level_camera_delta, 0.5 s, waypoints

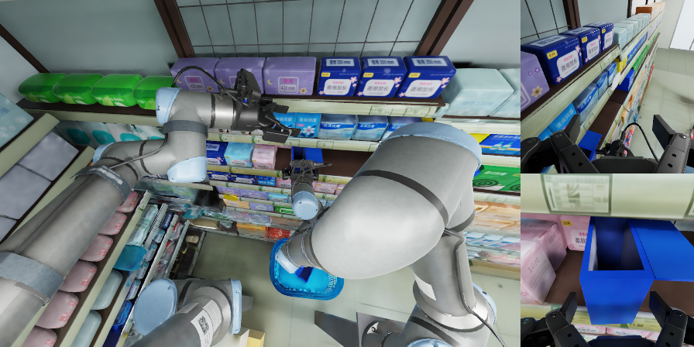R 101 704 490, 7 52 85, 100 0 -8, 87. L 54 359 401, 89 41 22, 25 0 -97, 87. Camera 765, -8 83 55, 100 10 0

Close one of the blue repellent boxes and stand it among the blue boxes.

R501504505499499500499 L500500500500500500501
